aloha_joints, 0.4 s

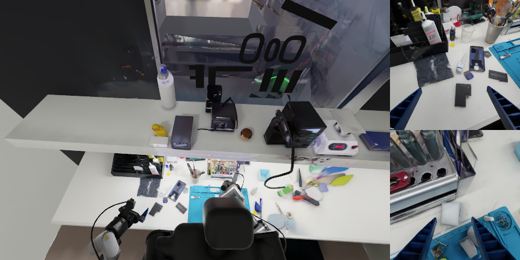R joints -19 -19 26 -98 14 80 -31, 440 -226 50, 54 -29 -79, -42 -91 4, 57. L joints 31 24 53 -124 -87 -78 -39, 239 407 229, 74 -32 -59, -38 -93 2, 101. Camera -42 78 1303, 64 -1 -77, -1 -100 1
[0.545, 0.420, 0.930, -2.160, -1.516, -1.356, -0.676, 1.00, -0.335, -0.338, 0.455, -1.716, 0.241, 1.397, -0.546, 0.56]

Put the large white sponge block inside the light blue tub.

[0.545, 0.420, 0.930, -2.160, -1.516, -1.356, -0.676, 1.00, -0.359, -0.359, 0.460, -1.690, 0.178, 1.386, -0.506, 0.57]
